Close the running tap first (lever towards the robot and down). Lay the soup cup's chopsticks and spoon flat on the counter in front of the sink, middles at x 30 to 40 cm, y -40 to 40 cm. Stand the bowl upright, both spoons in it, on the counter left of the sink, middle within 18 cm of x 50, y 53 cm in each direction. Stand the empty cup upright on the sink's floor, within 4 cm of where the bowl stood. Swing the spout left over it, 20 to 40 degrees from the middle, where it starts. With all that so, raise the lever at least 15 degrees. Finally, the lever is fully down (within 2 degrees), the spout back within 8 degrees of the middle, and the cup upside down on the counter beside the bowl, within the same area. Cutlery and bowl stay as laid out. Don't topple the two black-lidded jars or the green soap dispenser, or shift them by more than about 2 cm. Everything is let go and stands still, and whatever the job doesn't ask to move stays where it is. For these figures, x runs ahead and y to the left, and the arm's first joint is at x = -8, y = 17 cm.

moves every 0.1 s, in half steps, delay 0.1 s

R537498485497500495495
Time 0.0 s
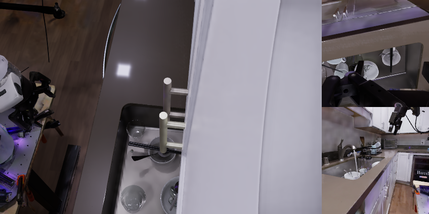C561 R423721366530595504529487595088e287677388

R574496467494500490495
R624496445492500483489
R657496429490500483492
R679494416488498482487
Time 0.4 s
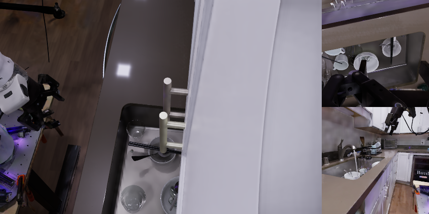C561 R435720362539592501529487595075e293672387

R691492408486498482492
R696490406486498482487
R698490404486498482492
R697490406484498481487
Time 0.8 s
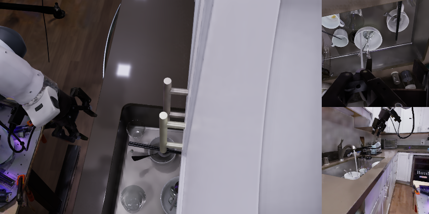C561 R461720351549587496528489595059e313661383

R697488406484498481492
R699488408485498480487
R700486411485498480493
R704486412485498478487
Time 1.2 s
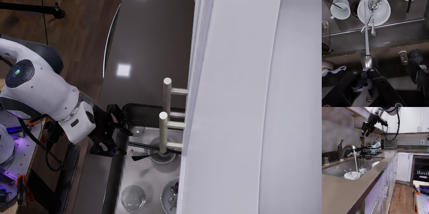C561 R486719338558581489529493596044e336656378

R706486414487496478492
R708486415488496476486
R708486413486496476492
R708484413484498475488
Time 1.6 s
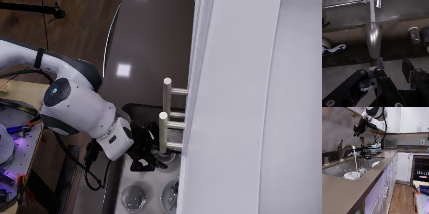C561 R513718327567573485528494596028e360658373

R710484413484498475493
R708484413484498475488
R707484410484498475493
R688492420487498478491
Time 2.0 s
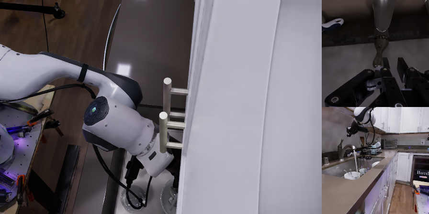C561 R539717316574564481527497596014e383668369

R671500430488498481500
R649510443492498483500
R632516453493498488500
R608518464496498491500
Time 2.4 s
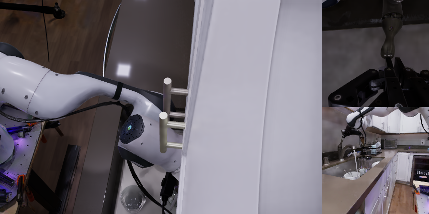C561 R558720308578559478528500596010e400682364

R592520472498498493500
R562520483
R542524488
R527526492
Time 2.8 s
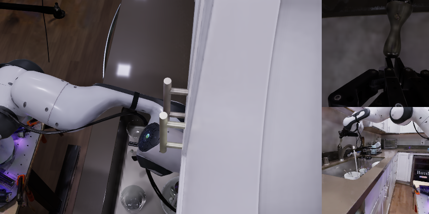C561 R567720305580555477527501596010e408692361

R517522496
R511516499505498503500
R508514500505498503500
R506512501
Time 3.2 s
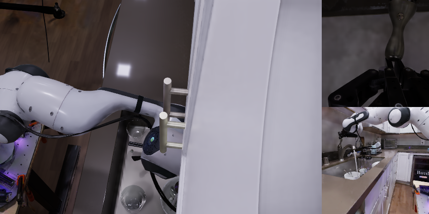C561 R569721304580555477527501596010e410696360

R504512501
R501510502
R501510502
R499508504
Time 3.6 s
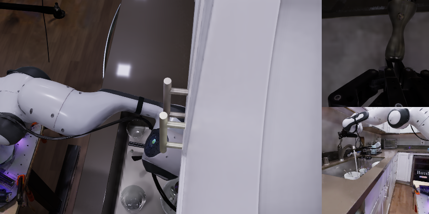C561 R570722304580555478527500596010e410697360

R499508504
R499508504
R499508504
R499508504
R499508504
R499508504
R499508504
R499508504
R493518511
R485528517
R476536523
R467546531
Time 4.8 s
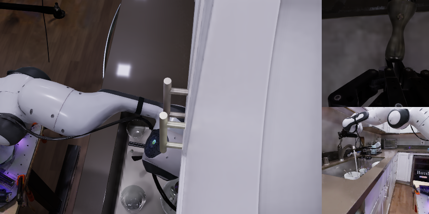C561 R570722304581555478527499596010e410696360

R456552534
R447558538500498506500
R443564539500498508500
R442570541501498511500
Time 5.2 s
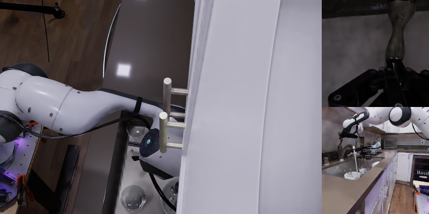C561 R567722305582552477528499596010e408692361

R444574541501496511500
R446578540501496513500
R455576538501496513500
R464572536501496511500
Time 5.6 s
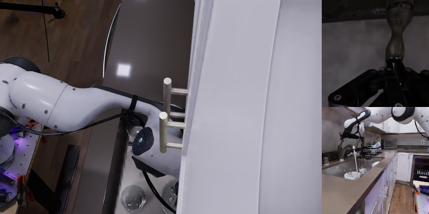C561 R563723306582552476528499596010e405688362

R471568534501496511500
R476562531500496508500
R479540524499498506500
R481524518
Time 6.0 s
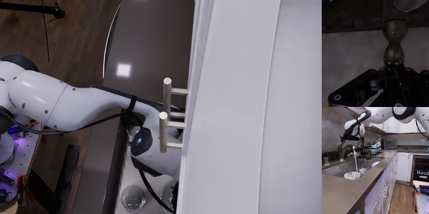C561 R562729308581555478528499596010e405687362

R481524518
R481524518
R481524518
R481524518
R481524518
R481524518
R481524518
R481524518
R481524518
R470490519499498506530
R461454523499498506530
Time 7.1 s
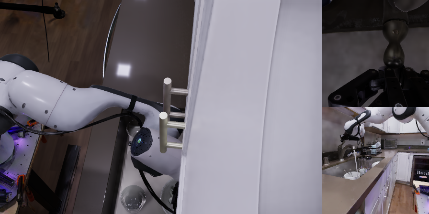C561 R562729308581555478528499596013e404686363

R424454555501496513527
R387454580501496521518
R366482612503494530509
R352516635505494538500
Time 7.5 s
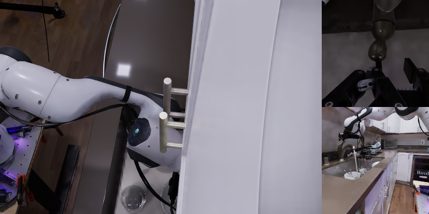C561 R556725318577561482523500597040e399680367

R345546644507494545500
R350552641508496543500
R354554634508496543500
R360556627506496541500
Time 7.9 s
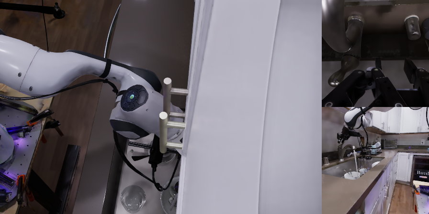C561 R540736343560579489518500598040e388670374

R369568615506498541500
R376582605504498540500
R389602585504500540500
R399616571505502538500
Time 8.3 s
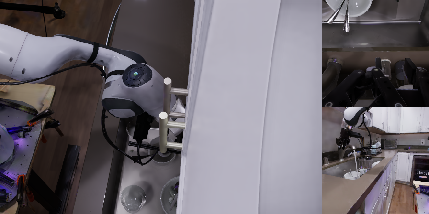C561 R524751362539592495514499599040e384666378

R414630552503504536500
R428642537504504534500
R441652528502506533500
R448658524502506532500
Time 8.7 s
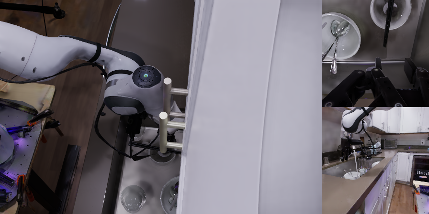C561 R511774371518598498514500599040e387669381

R460644521503508528500
R468626519504508524500
R481590512504508517500
R494558507501506513500
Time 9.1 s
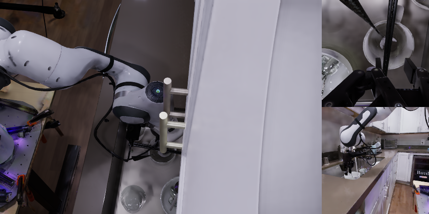C561 R502799375501600500516500599040e396675382

R506520500501506504500
R514496495
R515482491499506496500
R513476491499504496500
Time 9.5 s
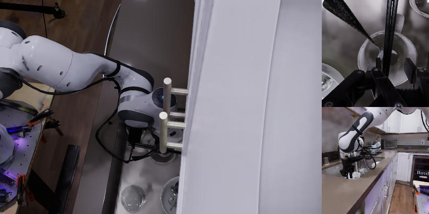C561 R502804376497600500516500599040e400679382

R513478491499504496500
R511478490500504494500
R508482492499504496500
R503486495
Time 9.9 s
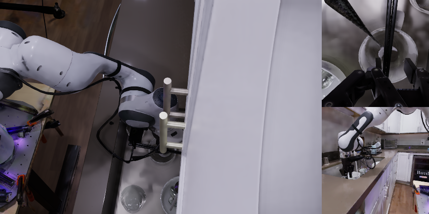C561 R503803375498600500517500599040e400679382

R500490498
R498492500
R496496499
R496500501
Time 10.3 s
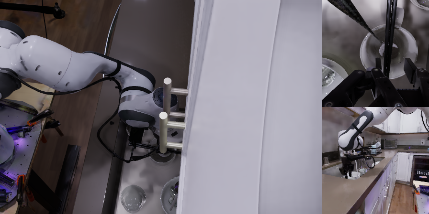C561 R504801375499600501518500598040e399679382

R494502500
R494502500
R494502499
hold
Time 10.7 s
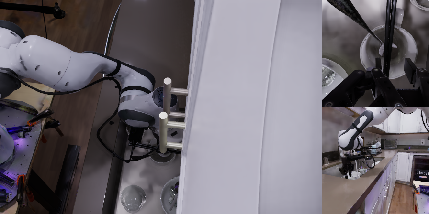C561 R503801375498600501518500598040e399678382

hold
hold
hold
hold
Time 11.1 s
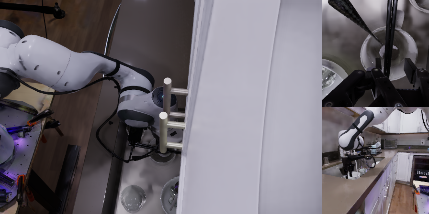C561 R503801375498600500518500598040e399678382

hold
hold
R504530499499504496500
R505556497499506496500
R502572499499506496500
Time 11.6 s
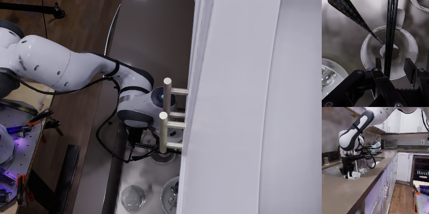C561 R503803375500600500519500598040e400679382

R504580499
R508562500
R510540501
R512520501
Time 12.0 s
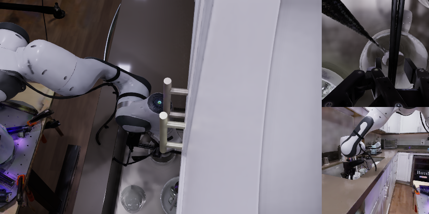C561 R502812375501600499520501598040e402681382

R512508501
R512506501
R512506503
R510506502
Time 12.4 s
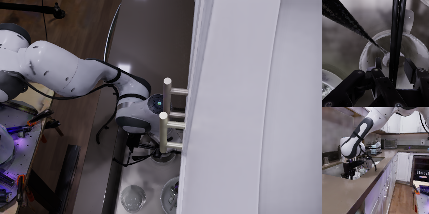C561 R502812375501600499520501598040e402682382

R508506502
R506506501
R504504501
hold
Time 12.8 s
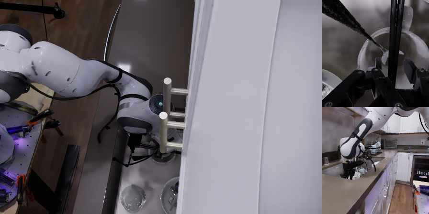C561 R503813375501600499521500598040e403682382

hold
R496498499
R496496499
R496498499
R496498499
R496496499
R496498499
R496498499
R496498501501498502460
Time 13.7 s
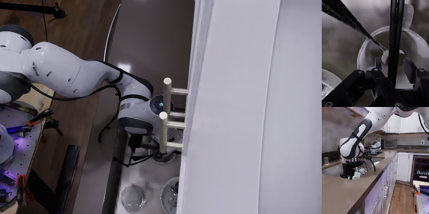C561 R504813375501600499521500598040e403683382

R496498501501498502460
R496498501501498502464
R498498501500498502473
R498498501500500500482
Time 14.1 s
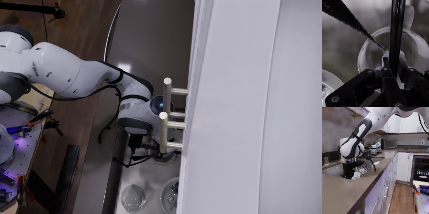C561 R503813375501600500521500598013e403683382

R500498502500500500487
R500456500500500500487
R500414500500500500487
R498356500
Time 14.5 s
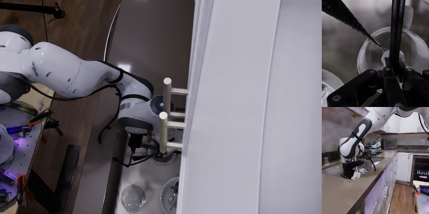C561 R504810375500600500520500598013e401681382

R494316499498496500490
R475318502498472500490
R456338503496446499490
R438386507496424499490
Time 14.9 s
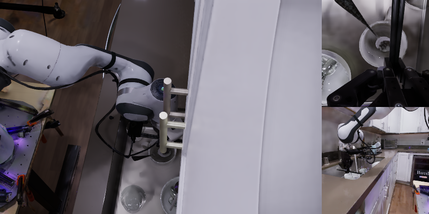C561 R503783377501600502510498600013e392672381

R425426512494412499490
R411458516494408499490
R400474518494404499490
R386484525494404499490
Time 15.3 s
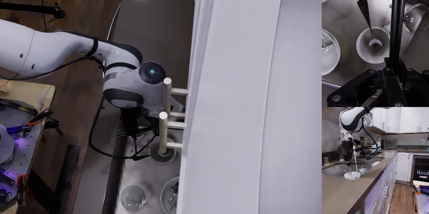C561 R494773380500600503465498593013e381665380

R376488526494402499490
R366496532495402497490
R362500533497402495490
R359504534498402493490
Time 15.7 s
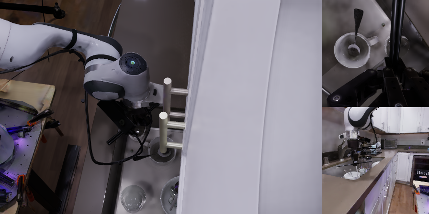C561 R477771387496600503424495565013e368659380

R361506535499402489490
R377526530497412489490
R392544528497424487490
R430560515497450489490
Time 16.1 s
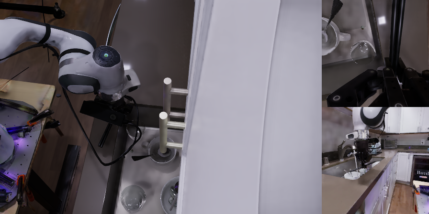C561 R458773393495600502403495524013e355656380

R462568505499472489490
R488562497498486491490
R503554495498494491490
R509538496498496491490
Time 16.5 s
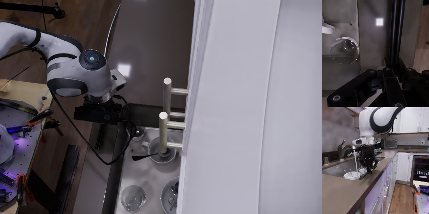C561 R452781394496600502401496513013e352656380

R514526495498498491490
R514516495498498491490
R513512497498498491490
R513510497498498491490
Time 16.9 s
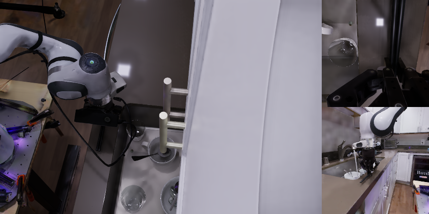C561 R452783394497600502401496512013e353656380

R511510497498500493490
R509510496498500493490
R509510496497500495490
R505508497
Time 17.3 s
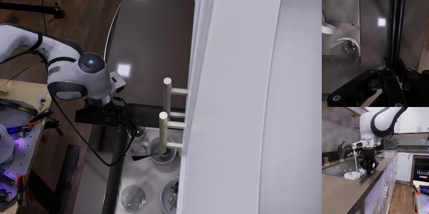C561 R453784394499600501401499511013e353656380

R503508497
R500508498
R500508498
R499508498
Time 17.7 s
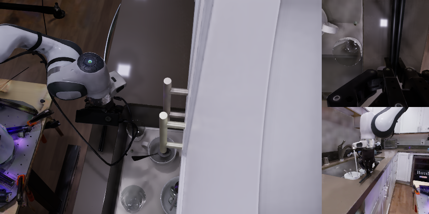C561 R453784394500600501401500510013e353656380

R499508498
R499508498
R499508498
R499508498
R499508498
R499508498
R499508498500502500527
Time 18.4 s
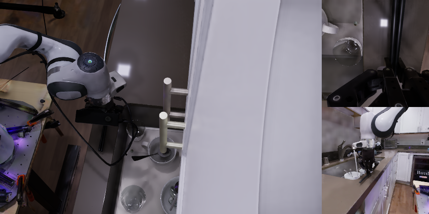C561 R453784394500600501401500511013e353656380

R499508498500502500527
R499510498500502500526
R500500500500500500517
R500500500500500500509
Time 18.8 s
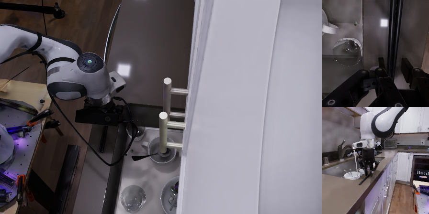C561 R453784394500600501401500511040e353656380

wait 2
R507458498498500501500
R516420496496500501500
R567402482479502503500
R613394471463504507500
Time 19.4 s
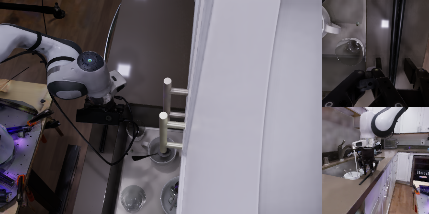C561 R456779392501600498400501510040e355656381

R642432454455524513500
R658480448452542519500
R635540442463566522500
R610578440472582522500
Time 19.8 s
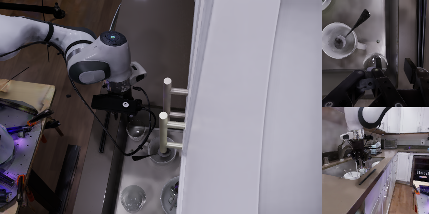C561 R474771385496597476403502524040e367660382

R584592437480592522500
R571588433481596518500
R563576438483592516500
R557568448488590515500
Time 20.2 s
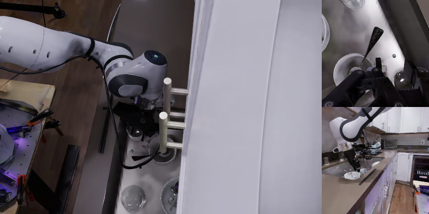C561 R484788374477593472423500563040e391672383

R548550467493576513500
R540534479495560511500
R528510497498540508500
R516492508500524506500
